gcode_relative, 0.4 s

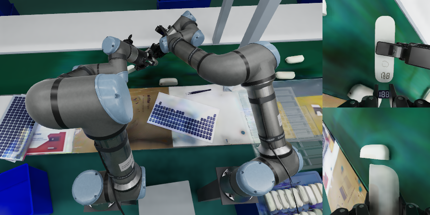R 698 69 96, -31 71 -64, 37 -53 -77, 39. L 628 65 143, 36 -51 -78, 46 -63 63, 18. Camera -82 36 949, 47 -1 -88, -5 -100 -1

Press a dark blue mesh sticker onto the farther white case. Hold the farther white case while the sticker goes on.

T1 G91 G1 X0.0 Y0.0 Z0.0 A0.0 B0.0 C0.0 S0.0
T2 G91 G1 X-1.3 Y-0.6 Z-0.2 A-0.1 B0.0 C-0.1 S0.2
